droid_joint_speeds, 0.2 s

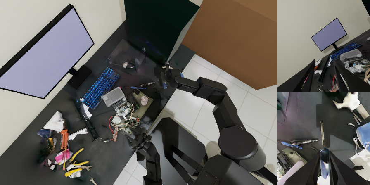R joints -29 46 32 -95 -59 -71 78, 430 -391 88, 21 1 -98, -71 -69 -16, 25. L joints 1 -11 -45 108 -48 34 -31, 388 56 214, 97 -3 25, 12 -81 -57, 50. Camera 381 -26 961, 15 -19 -97, -78 -63 0

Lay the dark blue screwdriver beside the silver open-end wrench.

[-0.28, -0.02, 0.12, -0.55, 0.05, -0.21, 0.21, 1.00, 0.00, 0.00, 0.00, 0.00, 0.00, 0.00, 0.00, 0.50]
